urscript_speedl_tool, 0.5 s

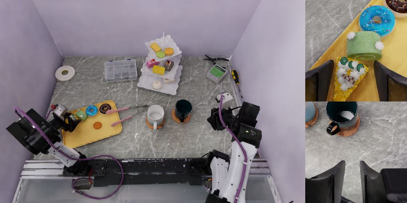R 285 748 366, -37 59 71, 89 0 46, 27. L -404 911 441, 52 34 78, 83 0 -56, 66. Camera 944, 2 86 52, 100 -2 0

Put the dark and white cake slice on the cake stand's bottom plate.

speedl(in_tool([0.000, 0.000, 0.000, 0.00, 0.00, 0.00]), a=5) # right
rq_move(176) # right
speedl(in_tool([0.000, 0.000, 0.001, 0.00, 0.00, -0.01]), a=5) # left
rq_move(113) # left
